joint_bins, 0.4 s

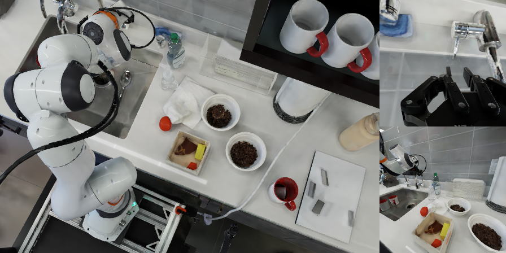R joints 53 27 -34 -127 -18 197 35, 655 277 187, 70 19 -69, -22 97 5, 27. Camera -8 -307 1401, 27 12 -96, 41 -91 0

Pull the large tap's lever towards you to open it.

113 148 142 148 129 129 131 82
